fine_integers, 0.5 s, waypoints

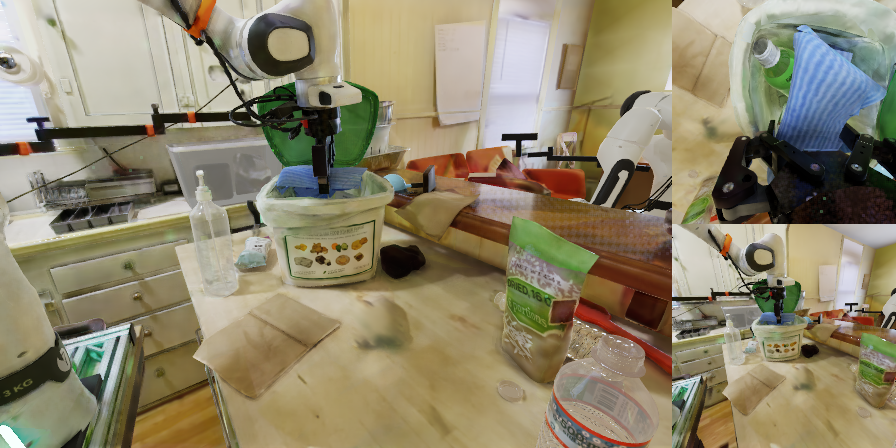R 542 116 216, 8 10 -99, 50 85 13, 89. Camera 285 -506 371, 38 86 -34, 91 -41 -4
54177,11555,21609,8157,29740,1895,8900

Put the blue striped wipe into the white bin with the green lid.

53855,11071,25150,8178,29644,1951,8898
